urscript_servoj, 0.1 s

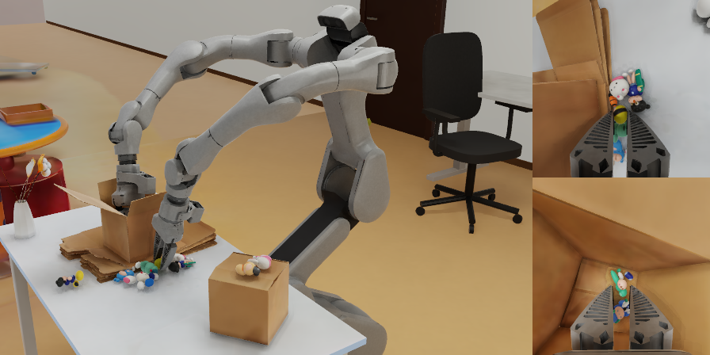R joints 21 -43 -129 -70 23 11 42, 444 -215 58, 12 28 -95, 89 39 23, 37. L joints -20 -3 142 -54 -5 -26 -21, 403 -108 27, 11 -33 -94, -8 94 -34, 29. Base. Camera 1038 1453 897, -51 -79 -34, -84 54 0
servoj([0.3647, -0.7537, -2.2538, -1.2139, 0.4004, 0.1925, 0.7400]) # right
rq_move(176) # right
servoj([-0.3417, -0.0579, 2.4782, -0.9448, -0.0884, -0.4477, -0.3633]) # left
rq_move(193) # left
set_base([0.000, 0.000, 0.0000])

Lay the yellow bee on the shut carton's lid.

servoj([0.4195, -0.8012, -2.2628, -1.2839, 0.3981, 0.1784, 0.7698]) # right
rq_move(175) # right
servoj([-0.4220, -0.0188, 2.4731, -1.0736, -0.1047, -0.4198, -0.3733]) # left
rq_move(205) # left
set_base([0.000, 0.000, 0.0006])
